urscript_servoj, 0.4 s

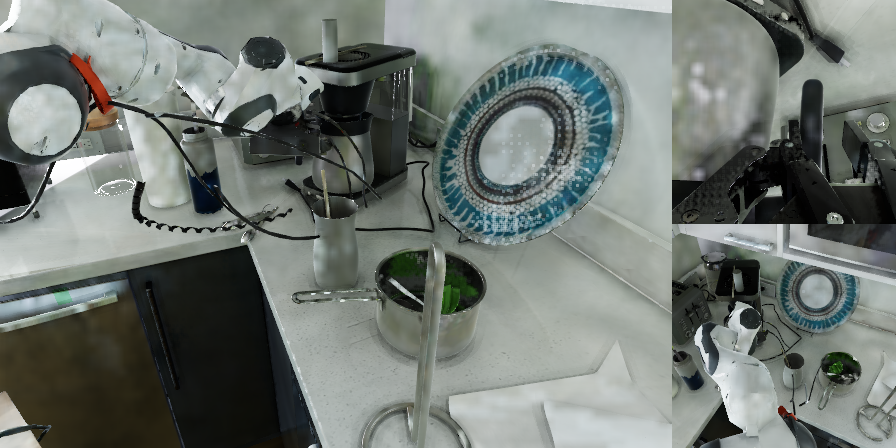R joints -4 34 19 -87 23 157 -47, 829 185 153, 54 40 -74, -58 81 2, 37. Camera 142 -562 545, 63 57 -52, 66 -75 -2
servoj([-0.0756, 0.5913, 0.3264, -1.5119, 0.4053, 2.7438, -0.8225])
rq_move(148)

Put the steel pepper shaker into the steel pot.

servoj([-0.1439, 0.3412, 0.3394, -1.7069, 0.4785, 2.7946, -0.8311])
